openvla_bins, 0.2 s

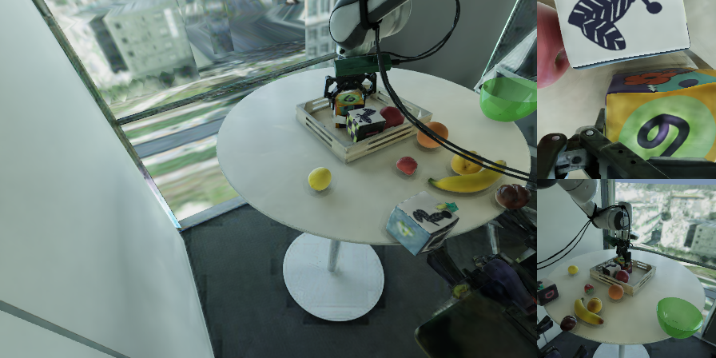R 251 -226 815, 13 72 68, -99 5 13, 88. Camera 496, -12 -71 -70

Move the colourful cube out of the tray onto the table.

126 127 127 125 132 129 243
